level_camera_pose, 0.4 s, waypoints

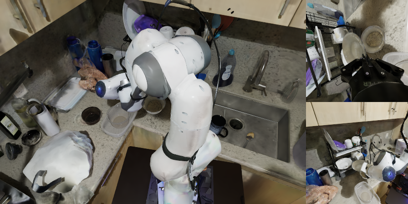R -74 830 800, 44 67 60, -38 74 -55, 8. Camera 997, -1 75 66, 100 1 0
R482708450544567560462574445008

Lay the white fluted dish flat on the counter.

R523712431547568556457573447000
